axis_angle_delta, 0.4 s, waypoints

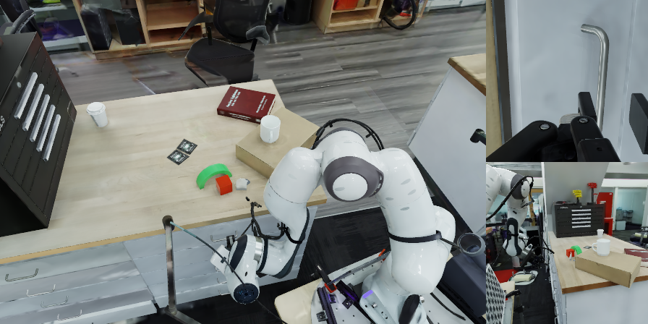R 365 404 -69, 76 -14 -64, -63 11 -77, 28. Camera -189 577 1057, 61 -25 -75, -38 -93 0

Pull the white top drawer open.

position: 5.3 -0.8 -4.8; rotation: 0.38 0.92 -0.04 0.1; gripper: 2.8
